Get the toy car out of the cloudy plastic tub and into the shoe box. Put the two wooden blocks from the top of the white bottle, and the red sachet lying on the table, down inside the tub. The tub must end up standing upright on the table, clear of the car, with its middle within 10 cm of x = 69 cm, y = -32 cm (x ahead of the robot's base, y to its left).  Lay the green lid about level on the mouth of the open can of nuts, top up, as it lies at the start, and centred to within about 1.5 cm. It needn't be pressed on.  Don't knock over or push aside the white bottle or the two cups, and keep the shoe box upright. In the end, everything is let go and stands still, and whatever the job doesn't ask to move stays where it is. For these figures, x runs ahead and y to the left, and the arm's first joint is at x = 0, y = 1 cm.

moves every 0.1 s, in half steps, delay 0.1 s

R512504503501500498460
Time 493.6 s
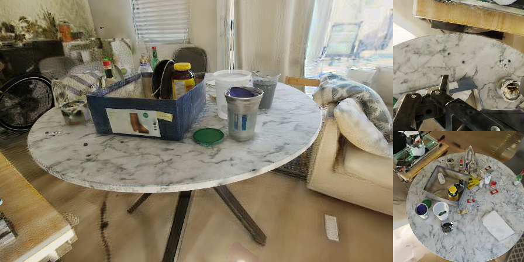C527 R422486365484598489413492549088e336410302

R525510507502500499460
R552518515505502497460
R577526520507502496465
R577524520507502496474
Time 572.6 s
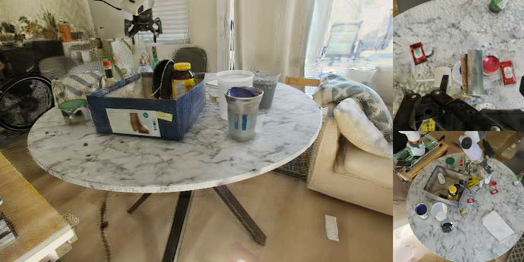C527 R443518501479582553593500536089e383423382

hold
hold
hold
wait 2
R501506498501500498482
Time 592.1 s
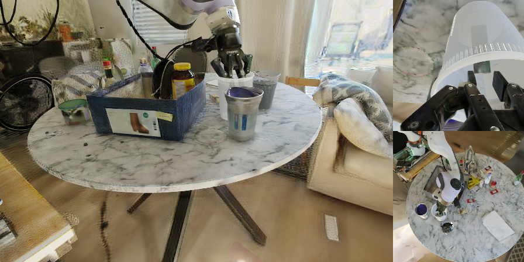C527 R530547408516591461593500538029e413455386

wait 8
R502484501
R502470501
R500430500
R496396499
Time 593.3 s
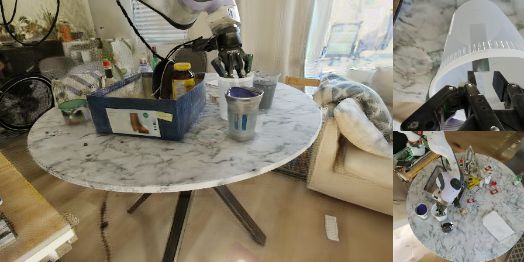C527 R531545408517590461593499538029e413455386

R466386520511500507500
R438390542521500514500
R417416557525500517500
R402444561523500516500
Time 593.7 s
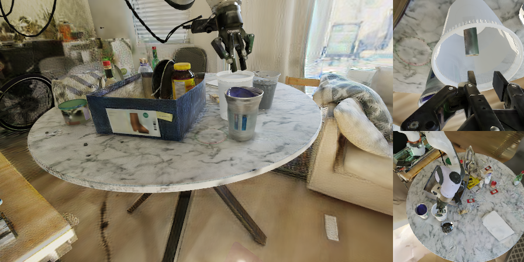C527 R530531412517592466593497538029e411449385

R396466560521500516500
R409484541513500514500
R409488541513502514500
R408486542515504512500
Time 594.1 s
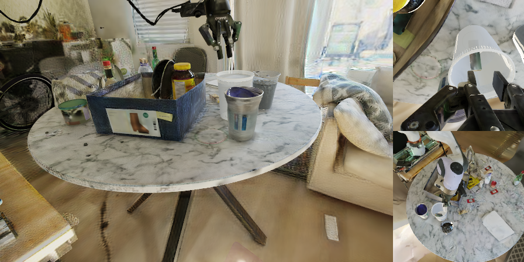C527 R521525422513596475592498539029e406442384

R402482551517504513500
R417482541514504510500
R414480544516506510500
R413480550518506511500
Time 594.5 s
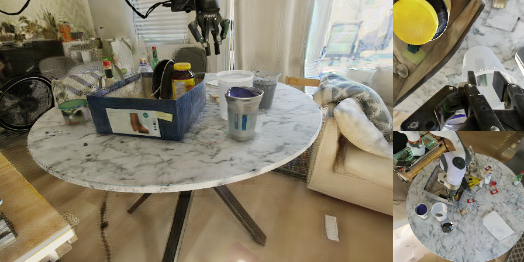C527 R512523430509598481592499540029e402437384

R407482556522506512500
R421484544518506509500
R422486548522506510500
R420488554526506511500
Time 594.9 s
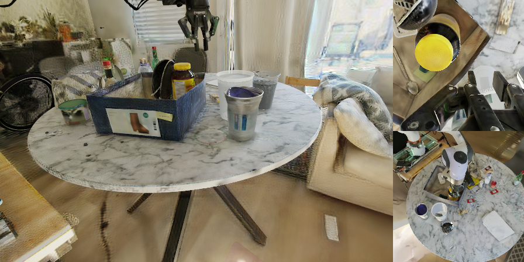C527 R503520438505599489592500539029e399433383

R414490562529506514500
R429492544524506510500
R426492547524506510500
R423494550526504511500
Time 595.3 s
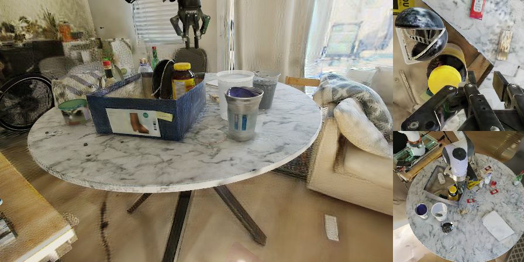C527 R495519447500600502592500538029e397430381

R414496562529504514500
R426496545522502510500
R423498544520502509500
R420498547520500509500
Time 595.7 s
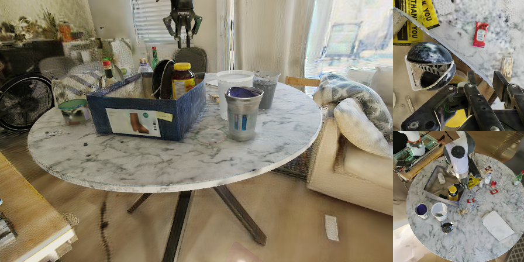C527 R488519457495599514593499537029e395427380

R409498555524500510500
R423498542518500509500
R419496541516500508500
R416496544517500506500
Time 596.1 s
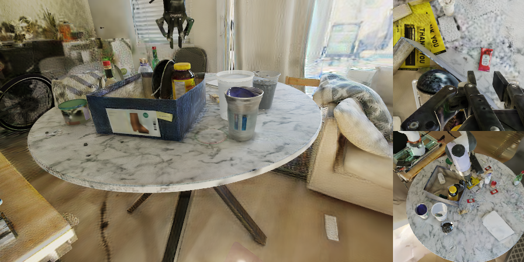C527 R479519465491597524593500536029e393425379

R408496553519500507500
R422498540515500506500
R418498539515500506500
R417498541515500506500
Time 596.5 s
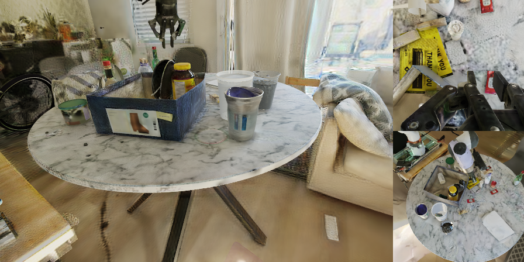C527 R471519474488594532593500536029e390424379

R409498549517500506500
R423498536511498505500
R420498537511498505500
R417500541513500505500
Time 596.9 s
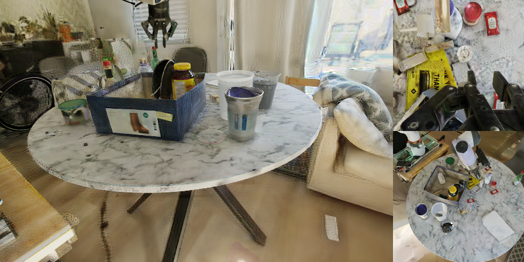C527 R462520483485591538593500536029e388423380

R412500545515500506500
R423500534511500505500
R427502529509500504500
R434500524509500504500
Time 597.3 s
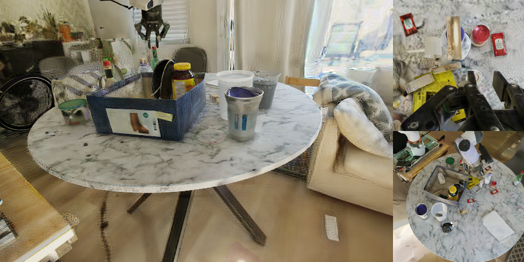C527 R453520491483588544593500536029e387423381

R439500521510500503500
R442502516510500503500
R448502511508500502500
R453502506
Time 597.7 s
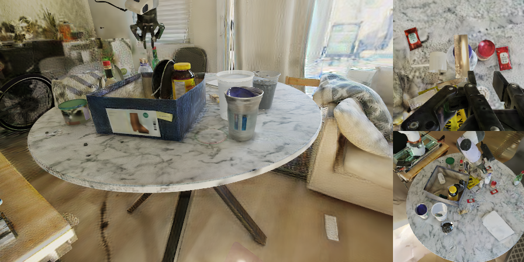C527 R447521496481585549593500536029e385423381

R461500500
R463500499504500501500
R465502499
R463506499506500502500
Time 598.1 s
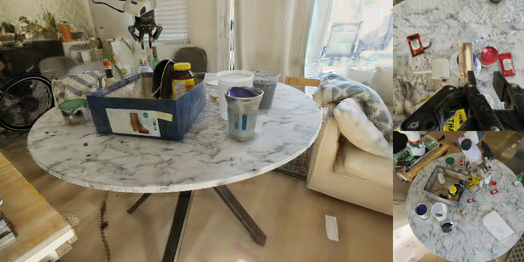C527 R445521498481584551593500536029e385423382

R463508499
R466508497504500501500
R470506494
R475504493
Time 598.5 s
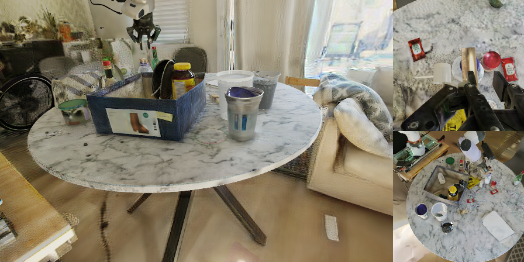C527 R443522500480583553593500536029e385423382

R477502492
R478502490
R478502490
R478502490
R480500491
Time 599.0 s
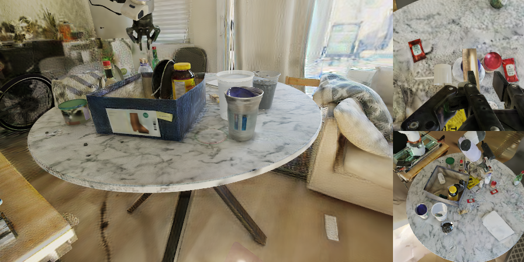C527 R442523500480582553593500536029e385423382

R484496492
R492494492
R497494495
R501496498
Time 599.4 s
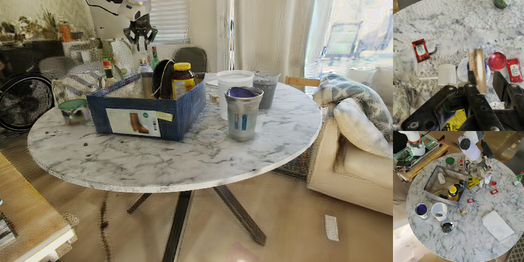C527 R440522499480582553593500536029e384422381

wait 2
R502504501
R502504501
R501504502
R503502503
R503502503
R503502503
R503502503
R503502503
R503502503
R503502503
R503502503
R503502503
R503506503500498500540
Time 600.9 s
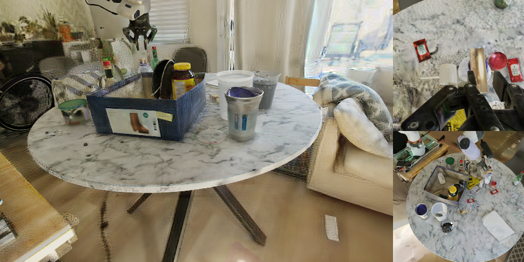C527 R439522498480582553593500536029e383421380

R503508503500496500540
R504518501500494500538
R506526502502492501529
R506536502501492502520
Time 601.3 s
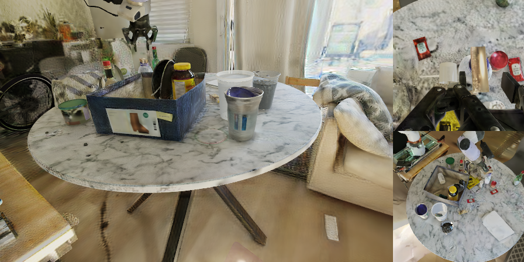C527 R439524498479583552593499537055e384422381

R505538505501494502511
R502534507501494504500
R499522510503496505500
R497516512503498503500
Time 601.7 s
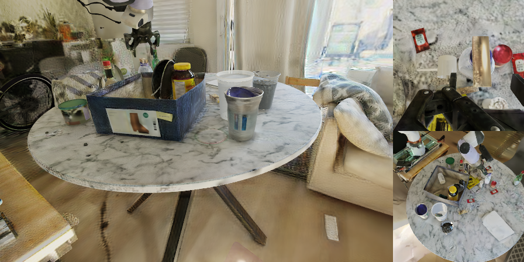C527 R440530497479583551592499540071e385424383

R497512512
R497512512
R499512510
R499508510
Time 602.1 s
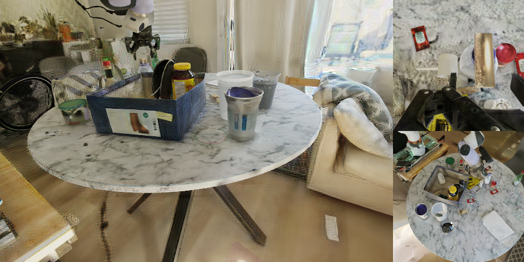C527 R440533497478583551591500541071e386425384

R501508511
R501506511
R501504511
R501500511
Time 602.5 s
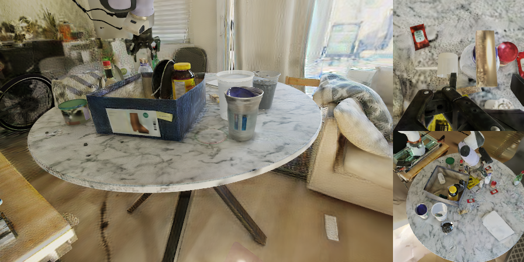C527 R440535497478583550591500541071e386426384

R501498511
R501496511
R499496510
R500496508
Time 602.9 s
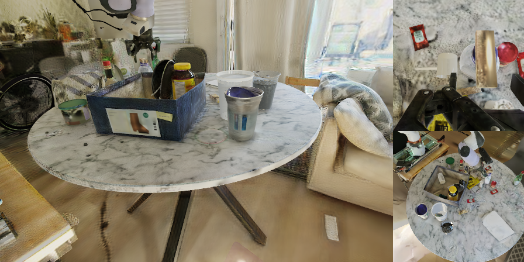C527 R440535497478583551591500541071e387426385

R501498504
hold
hold
hold
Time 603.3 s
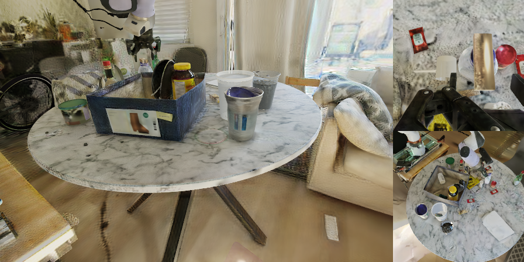C527 R440535498477582552591500540071e387427384

hold
R498500499500498500460
R500500500500500500460
R500500500499500502460
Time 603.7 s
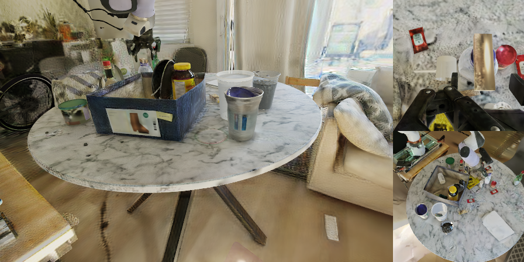C527 R440535498477582552591500541063e387427385

R500500500499500502460
R500500500499500502460
R498500499499500502461
R498500499499500502470
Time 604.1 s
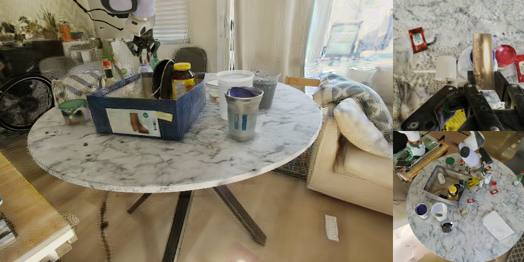C527 R440535498477582552591500541027e387427385

R498500499499500502477
R498500499499500502477
R498500499499500502477
R497500497
R497500497
R498500499
R498500499
